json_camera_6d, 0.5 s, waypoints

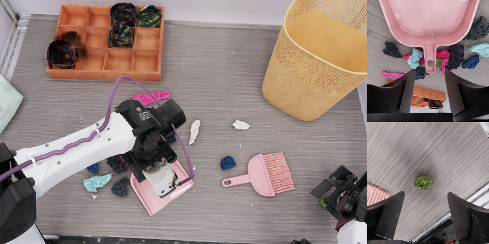R 385 210 796, 36 5 93, 67 69 -29, 82. L -108 74 813, -3 40 92, -82 52 -25, 55. Camera 863, 2 -40 -92
{"right": {"position": [0.385, 0.210, 0.796], "rotation": [0.654, -0.725, -0.214, 0.666, 0.687, -0.291], "gripper": 0.082}, "left": {"position": [-0.108, 0.074, 0.813], "rotation": [0.576, 0.754, -0.315, -0.817, 0.519, -0.251], "gripper": 0.055}}

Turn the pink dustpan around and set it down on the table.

{"right": {"position": [0.391, 0.207, 0.834], "rotation": [0.652, -0.722, -0.230, 0.667, 0.691, -0.279], "gripper": 0.083}, "left": {"position": [-0.109, 0.093, 0.850], "rotation": [0.587, 0.747, -0.313, -0.809, 0.527, -0.260], "gripper": 0.054}}
